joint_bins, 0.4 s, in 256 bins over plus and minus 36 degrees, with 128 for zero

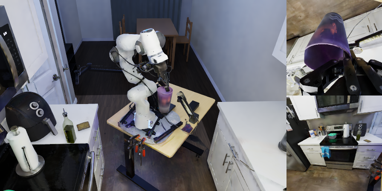R joints 75 -51 -13 -126 0 100 -36, 180 309 504, 2 43 -90, -98 -17 -10, 6. Camera 1107 802 1160, -67 -48 -56, -58 81 0

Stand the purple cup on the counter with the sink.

147 142 130 141 138 124 109 0
